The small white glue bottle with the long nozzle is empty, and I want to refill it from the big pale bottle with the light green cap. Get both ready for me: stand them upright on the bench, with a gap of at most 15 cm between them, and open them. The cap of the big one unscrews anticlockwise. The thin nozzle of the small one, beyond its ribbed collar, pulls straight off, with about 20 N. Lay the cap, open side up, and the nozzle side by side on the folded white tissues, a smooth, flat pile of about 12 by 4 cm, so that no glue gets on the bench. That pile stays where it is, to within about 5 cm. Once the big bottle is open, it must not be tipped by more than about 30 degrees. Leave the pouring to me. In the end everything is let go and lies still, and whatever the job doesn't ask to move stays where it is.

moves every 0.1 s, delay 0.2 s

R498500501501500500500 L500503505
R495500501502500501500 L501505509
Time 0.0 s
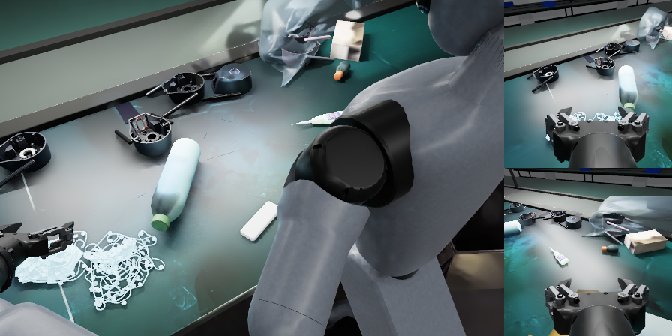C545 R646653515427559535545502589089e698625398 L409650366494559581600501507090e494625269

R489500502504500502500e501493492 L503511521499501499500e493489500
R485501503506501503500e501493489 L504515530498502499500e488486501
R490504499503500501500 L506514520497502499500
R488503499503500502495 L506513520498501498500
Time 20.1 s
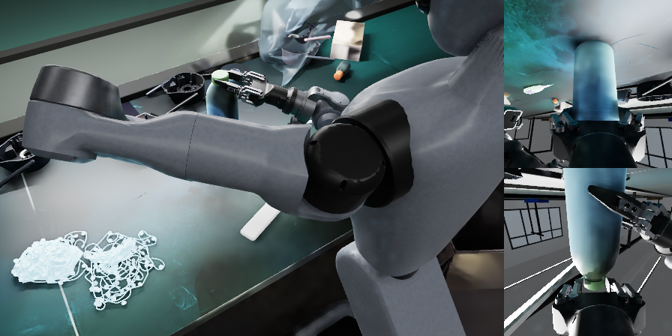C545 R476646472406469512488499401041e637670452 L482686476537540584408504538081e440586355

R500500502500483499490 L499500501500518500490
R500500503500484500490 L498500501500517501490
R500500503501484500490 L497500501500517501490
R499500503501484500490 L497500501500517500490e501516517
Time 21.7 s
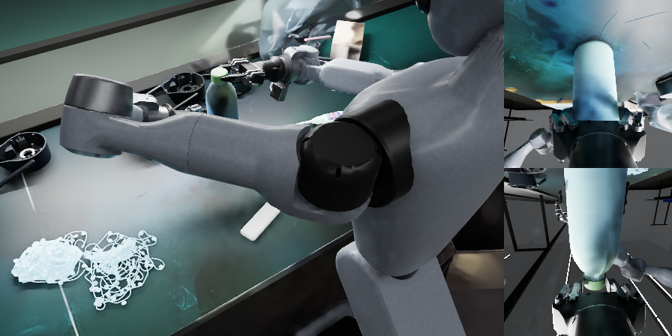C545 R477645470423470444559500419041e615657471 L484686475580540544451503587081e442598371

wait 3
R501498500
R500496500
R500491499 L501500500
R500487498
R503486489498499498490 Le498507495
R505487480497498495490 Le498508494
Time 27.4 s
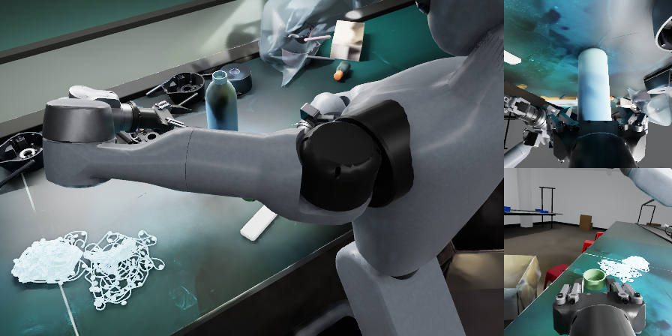C545 R495685409433525430426489567041e635652471 L466676464580540544450503587089e439600358

R502520493499499495490
R501516494499499498490
R501520494499500498490
R502522493499500497490
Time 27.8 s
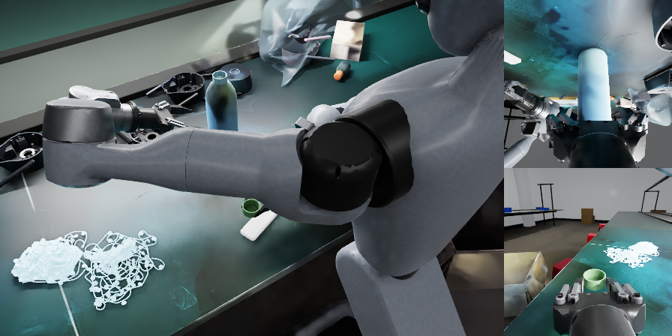C545 R495694406436529429426497567041e633656468 L466676464580540544450503587089e439600358

R502517494
R501508497e499507494
R501507497e499507494
R499507498
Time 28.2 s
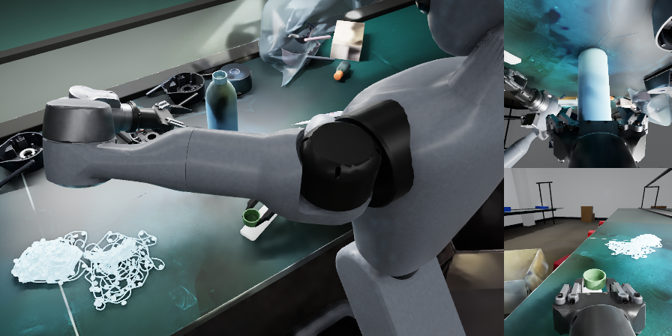C545 R496702404436531429426500567041e632659467 L466676464580540544450503587089e439600358

R500508497
R500507497
R500506497
R500506498
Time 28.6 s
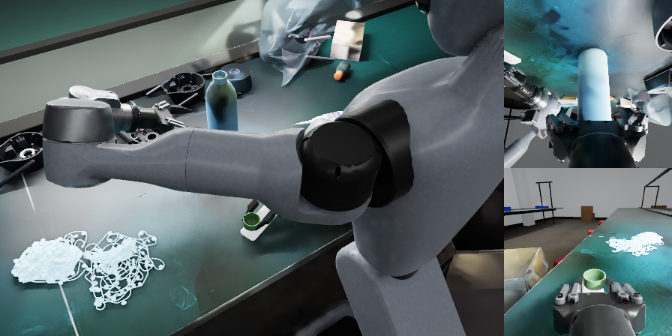C545 R496705404436531429426500567041e632660465 L466676464580540544450503587089e439600358

R501506498
R501506498
R501504498
R500502498
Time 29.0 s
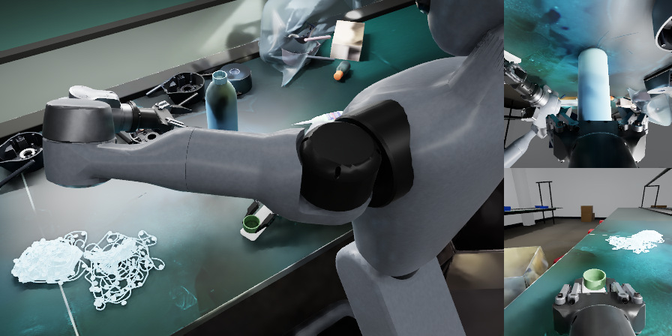C545 R496708404436531429426500567041e632661464 L466676464580540544450503587089e439600358

R500500498
R501500497
R501500498
R501500498
R501500498
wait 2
R500500499500499499517 L500499499
R500500499500500499517 L500498498
R499500501500500500515 L500496496500500499500
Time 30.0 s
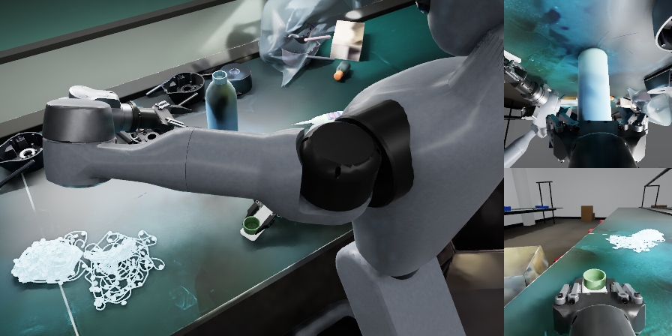C545 R496708404436531429426500567041e632661464 L466676464580540544451503587089e439600358

R500499501500500500505 L501494494
R500497502501500499500 L501491492500500497500
R501494502502500498500 L502488491501500497500
R503485505504500497500 L503487489501499497496
